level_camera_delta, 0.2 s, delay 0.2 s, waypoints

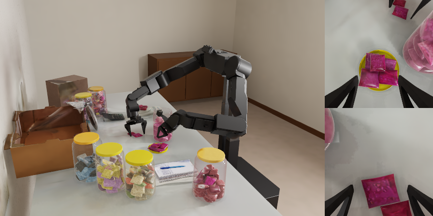R -159 791 1694, 19 89 -42, -92 1 -40, 86. L -4 707 1506, -55 77 32, 51 1 86, 63. Camera 809, 0 34 94, 100 0 0

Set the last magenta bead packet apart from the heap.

R502505498500498500501 L500500500500500500501
